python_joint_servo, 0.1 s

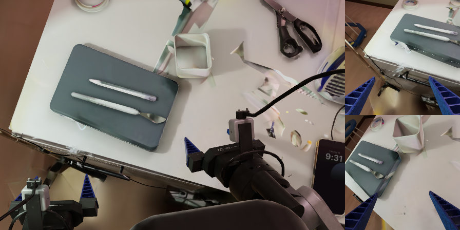R joints 24 -21 28 -137 -3 50 -60, 279 -100 83, 69 31 -65, 8 -93 -35, 103. L joints 50 17 -12 -140 12 28 92, 237 222 95, 80 -11 -60, -12 -99 3, 103. Camera 163 -2 1009, 18 -3 -98, -16 -99 0
right.servo_j([0.425, -0.365, 0.490, -2.388, -0.048, 0.874, -1.050])
right.gripper.move(0.103)
left.servo_j([0.872, 0.295, -0.206, -2.437, 0.202, 0.482, 1.613])
left.gripper.move(0.103)

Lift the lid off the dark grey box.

right.servo_j([0.238, -0.341, 0.601, -2.331, -0.009, 1.039, -0.856])
